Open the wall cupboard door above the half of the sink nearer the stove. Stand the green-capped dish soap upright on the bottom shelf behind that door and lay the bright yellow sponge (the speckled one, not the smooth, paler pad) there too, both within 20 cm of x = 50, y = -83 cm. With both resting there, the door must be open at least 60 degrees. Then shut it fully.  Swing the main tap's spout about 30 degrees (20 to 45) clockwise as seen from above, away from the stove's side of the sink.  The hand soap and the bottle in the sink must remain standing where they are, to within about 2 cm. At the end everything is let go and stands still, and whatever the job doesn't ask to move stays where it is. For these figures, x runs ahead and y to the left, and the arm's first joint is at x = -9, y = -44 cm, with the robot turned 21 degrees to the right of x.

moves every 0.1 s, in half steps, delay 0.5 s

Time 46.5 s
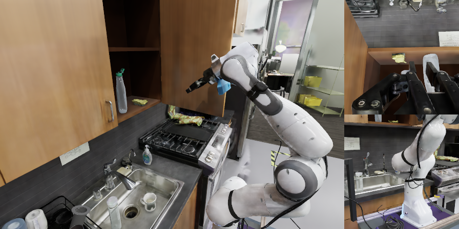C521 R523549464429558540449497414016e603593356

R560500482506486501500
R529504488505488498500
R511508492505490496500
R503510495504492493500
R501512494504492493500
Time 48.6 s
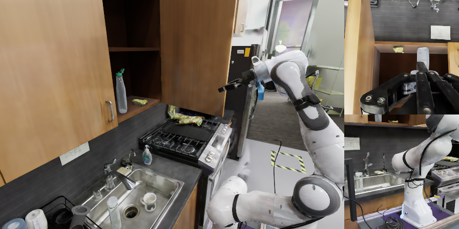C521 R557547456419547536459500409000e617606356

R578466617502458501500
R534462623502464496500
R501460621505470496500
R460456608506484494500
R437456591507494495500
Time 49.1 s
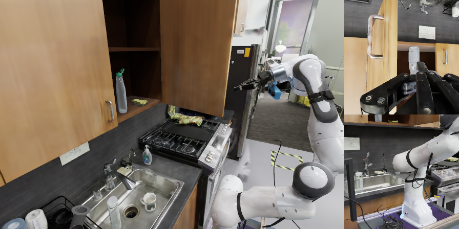C521 R581548467410541516482498402000e623606378

R427464558507504495500
R427472533507508495500
R435480499507510495500
R438488471506510497500
R436494442504510497500
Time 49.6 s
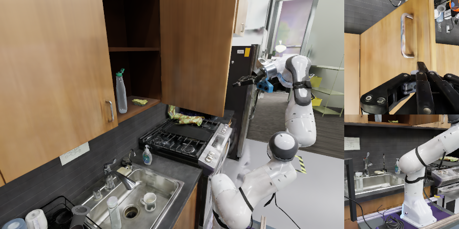C521 R580546491408540494504496400000e618601412

R434498424502510501500
R417502401501512503500
R399504384499514506500
R378506368496514507500
R358508359493514508500
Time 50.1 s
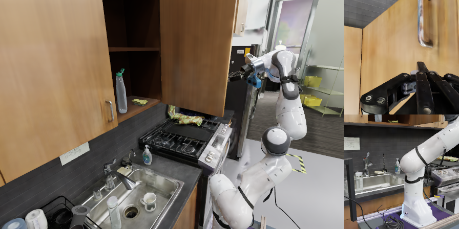C521 R567543492410543498502499400000e614598412

R345510366493514508500
R340512375493516508500
R337514389493518508500
R338514401493518510500
R335514415493520510500
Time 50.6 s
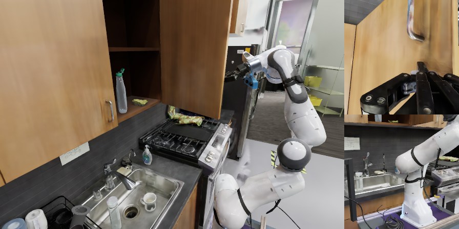C521 R552541475411545507493503400000e619598390

R335514427493520510500
R332514441493520508500
R331514452492522507500
R327512470492522507500
R324510484492524507500e433454477
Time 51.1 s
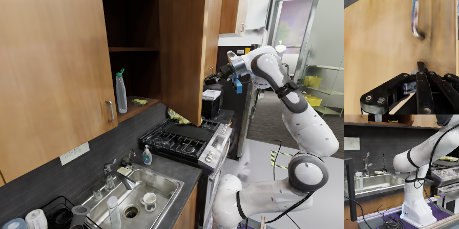C521 R523541456412545515484503401000e617598371

R322510501492524507500
R321508512493524505500
R322506526493524505500
R324504539493524505500
R335500549493522505500
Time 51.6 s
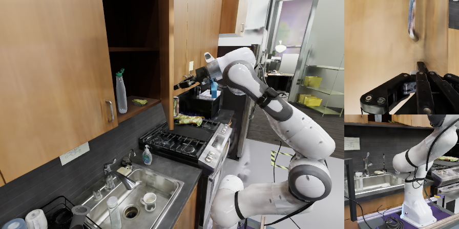C521 R492542445413543524475503403000e609594364

R347496556493522505500
R368492558493520505500
R388490560495520504500
R415488552495518504500
R435488544497516505500
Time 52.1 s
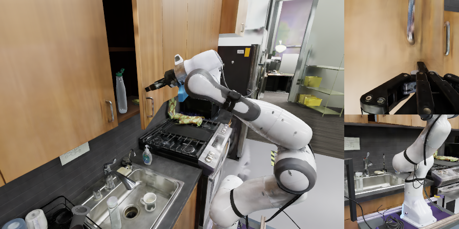C521 R460544445416543532465503406000e594584366

R458488536497512505500
R472488530497510505500
R479490525497510505500
R483492523497510505500
R481496522497510505500
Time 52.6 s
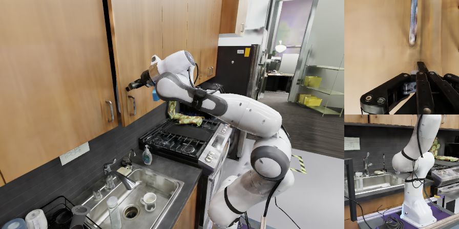C521 R440544452418544538459502409000e579576371

R481496522495510504500
R486498522495510504500
R490498519497508505500
R495498518497508505500
R496498516497508505500
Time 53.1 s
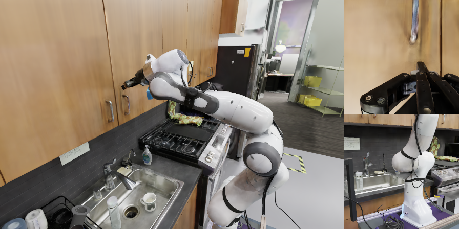C521 R436543454419543539458502409000e574575373

R498498517497508505500
R498498517497508505500
R497500514497508505500
R498502508498504504500
R498502504
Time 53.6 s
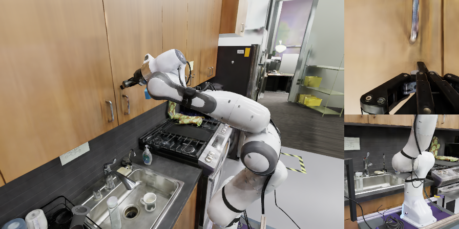C521 R434543455419544539457502410000e573574373

hold
hold
hold
hold
hold
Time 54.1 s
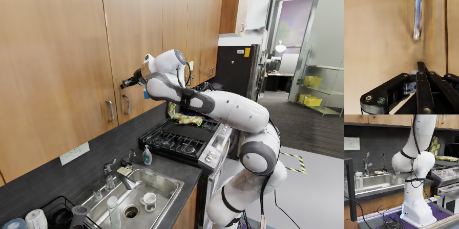C521 R434543457419542541455500411000e572575373

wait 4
R521502491
R543502480
R578512460498500499500
R611524442497500496500
R617558436494500490500
R612590436490498485500
R589636446486498479500
R569668457484498475500
R554688463483498473500
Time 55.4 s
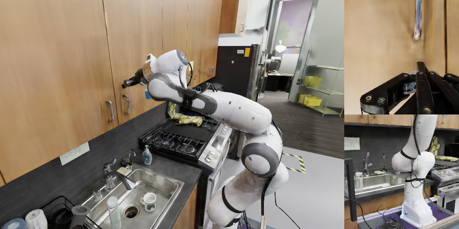C521 R439542455419541543453500412000e576576370

R546696466481498472500
R543694462481496472500
R542692461481496472500
R536688463483496473500
R531684464484496475500
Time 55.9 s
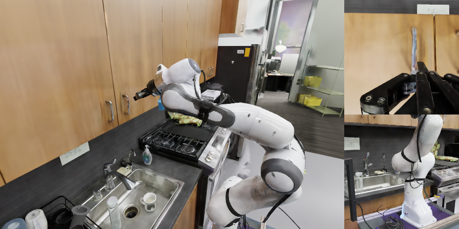C521 R452562448425552541452500412000e587582360

R519682469486498476500
R508678477486498479500
R492674485487498482500
R481674494488500484500
R466672500487500486500
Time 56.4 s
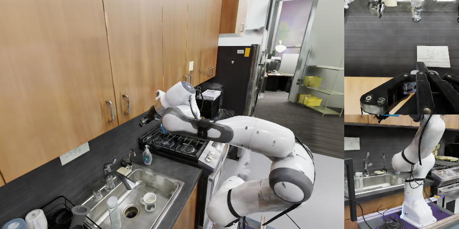C521 R456598446437569536451500413000e590585357

R457672504487500486500
R453664507486500488500
R452656508488500489500
R455644507489500492500
R458636507490500493500
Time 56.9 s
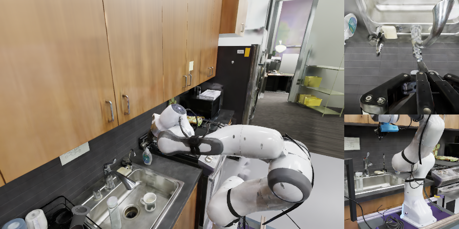C521 R456631446447579532450502414000e586583359

R461620504493500496500
R465606502
R468582492496502500500
R472564485
R473538470497508501500
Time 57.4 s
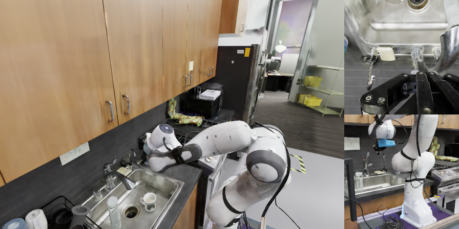C521 R448661449454584528449501414000e571575370

R473518458498510499500
R471504448498514499500
R469494444501516498500
R464490444501518498500
R460492440501520498500
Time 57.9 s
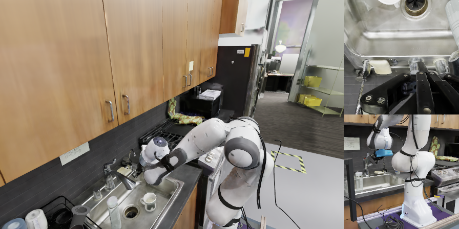C521 R442677449454585527448499415000e558573378

R456494438500520496500
R455494439501522494500
R454494443499522493500
R452494447501524494500e469512474
R449494452501522494500
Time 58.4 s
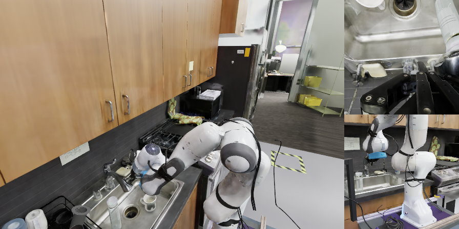C521 R434678439455584531440498420000e552574374

R447494455501522494500
R452494463500518496500
R459492471500514496500
R474492481500508496500
R486492488500504496500
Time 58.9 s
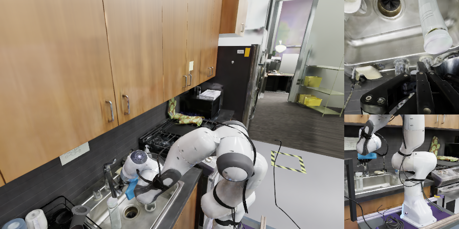C521 R425678429460584537430497429000e547575369

R493492492
R497492494
R497492494
R497492494
R497492494
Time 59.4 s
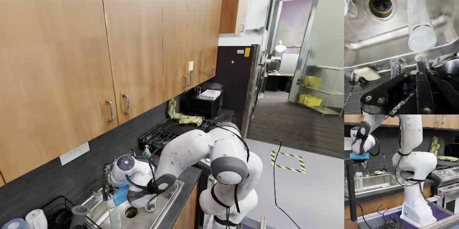C521 R418679425463584539425497434000e542576368

R498494495
R499496497
hold
hold
hold
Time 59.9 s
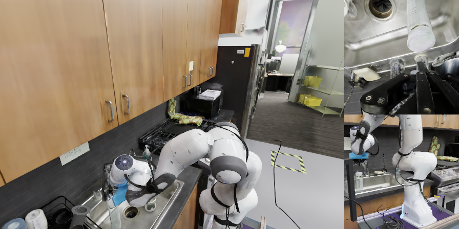C521 R418678424464585539424498435000e542576369

R516480509
R532460517
R555434521
R577418521
R597402514
R612392504
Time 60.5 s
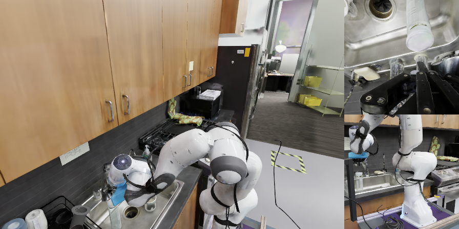C521 R418677424465585539424499435000e543576368

R620388497504490497521
R625390492504482497521
R623404491499468497540
R620418492497456496540
R599446494495454497540
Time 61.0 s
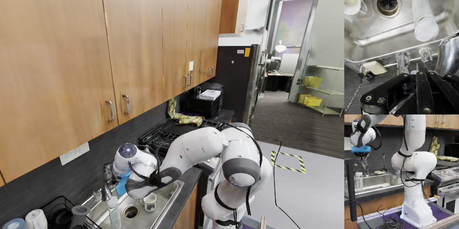C521 R426662426465585539423498436000e556577364

R581468494495458497540
R553494495495470497540
R532510495495482497539
R520518497495488497530
R514522499495492497521
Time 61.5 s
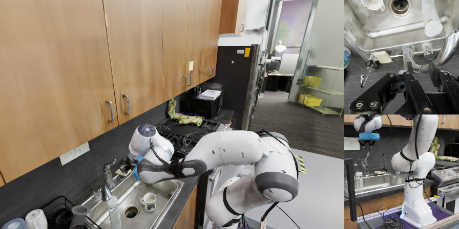C521 R445641425461585534435500424041e577581357

R512520499496492500511
R511520501496492500500
R510514503496494500500
R506508501
hold
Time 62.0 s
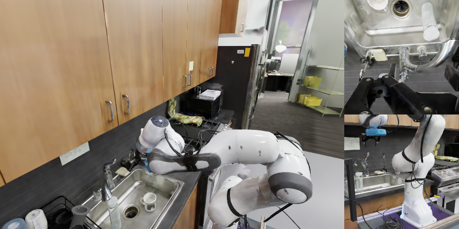C521 R450638424459586530442501419088e586583357

hold
hold
R497498501
R496498503
R496500503
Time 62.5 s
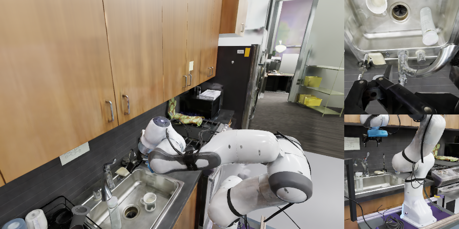C521 R451641424459587527444499417090e587583358

hold
hold
hold
hold
hold
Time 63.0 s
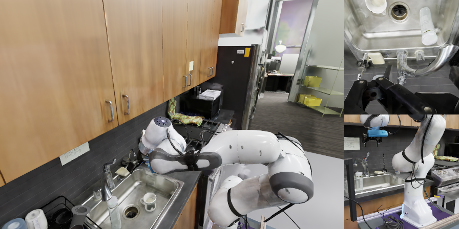C521 R451640424458587527445499417090e587584358

hold
hold
hold
hold
hold
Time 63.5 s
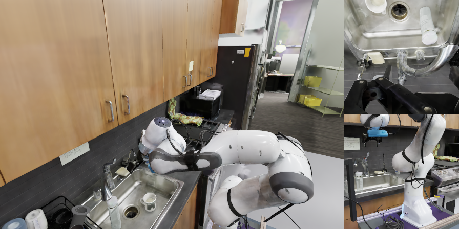C521 R451640424458587527445499417090e587584358

hold
hold
hold
hold
hold
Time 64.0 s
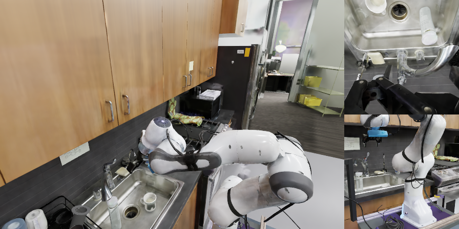C521 R451641424458587527445499417089e587583358

done
